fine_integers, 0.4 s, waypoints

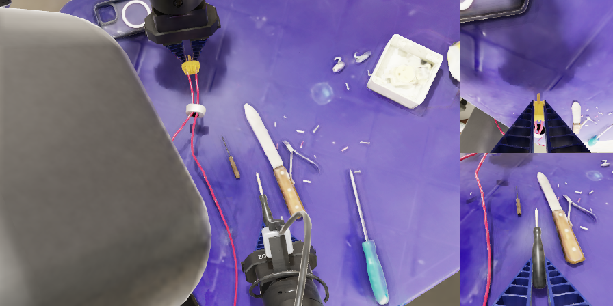R 229 -94 27, 20 73 -65, 96 -27 0, 18. L 244 236 65, -10 -29 -95, 95 -31 0, 14. Camera 154 -84 1028, 7 14 -99, 88 -47 0
22931,-9438,2748,-19689,-14952,-9022,1848,24356,23570,6502,23770,17250,-3757,1446

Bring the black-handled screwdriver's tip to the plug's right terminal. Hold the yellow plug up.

22650,-9490,1619,-19660,-15113,-8857,0,24335,23492,6476,23853,17159,-3770,0
